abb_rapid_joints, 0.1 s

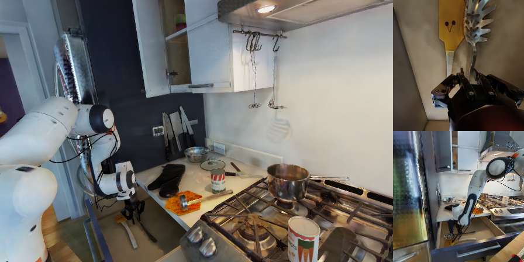R joints 33 57 0 -105 -16 158 147, 470 312 -161, -2 -11 -99, 99 -16 -1, 32. Camera -8 -572 552, 75 62 -24, 62 -78 -8
MoveAbsJ [33.0,57.4,0.5,-104.8,-16.2,158.4,147.3], vmax, fine, tool0;
g_MoveTo 31.9;

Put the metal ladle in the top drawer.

MoveAbsJ [33.1,56.8,0.4,-105.3,-16.2,158.1,147.4], vmax, fine, tool0;
g_MoveTo 30.9;
